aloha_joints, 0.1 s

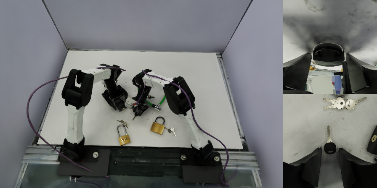R joints 41 136 105 -75 -42 -110, 246 22 19, -59 38 -71, 56 83 -2, 34. L joints -21 124 86 -60 13 -56, 300 128 12, -22 -15 -96, 60 -80 -1, 74. Camera -188 -23 925, 53 2 -85, 3 -100 -1
[-0.358, 2.172, 1.497, -1.049, 0.230, -0.975, 0.83, 0.709, 2.373, 1.827, -1.301, -0.741, -1.928, 0.38]

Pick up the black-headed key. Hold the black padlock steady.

[-0.358, 2.172, 1.497, -1.049, 0.230, -0.975, 0.71, 0.712, 2.367, 1.800, -1.274, -0.743, -1.938, 0.26]
